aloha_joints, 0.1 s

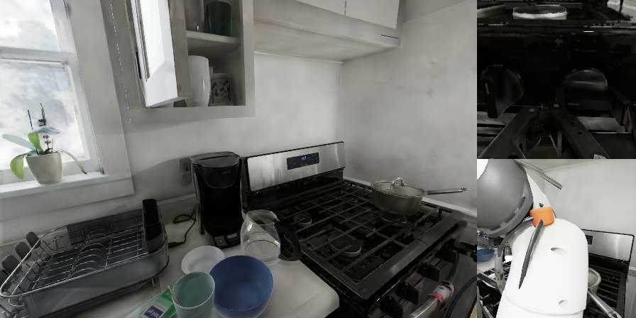R joints -67 65 -28 -118 97 73 3, 187 -404 -66, 99 5 -15, 5 -100 0, 50. Camera 53 673 481, 85 -48 -23, -50 -86 -4
[-1.175, 1.142, -0.496, -2.059, 1.694, 1.268, 0.052, 0.56]

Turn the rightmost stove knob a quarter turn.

[-1.173, 1.147, -0.494, -2.047, 1.686, 1.261, 0.038, 0.18]
